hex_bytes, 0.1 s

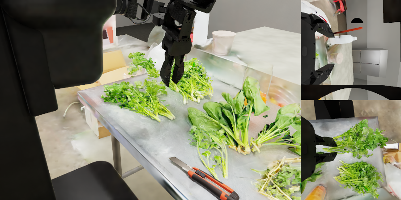R 73 375 819, -9 98 16, 88 0 47, 26. L 145 205 1169, 87 27 42, 43 0 -90, 108. Camera 496, 0 48 88, 100 0 0

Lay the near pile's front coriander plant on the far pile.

8178828047F5806849CC7800800800800800800000
